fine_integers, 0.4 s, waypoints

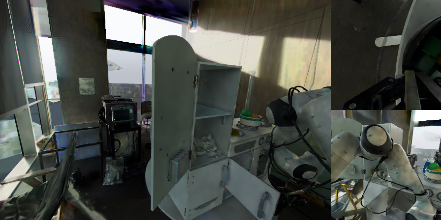R 293 -414 84, 15 8 -99, 90 39 17, 2. Camera 47 490 759, 87 -43 -23, -44 -90 3
29286,-41436,8375,16741,25464,2278,228

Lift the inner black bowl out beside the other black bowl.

29307,-41378,10491,16717,25468,2262,3
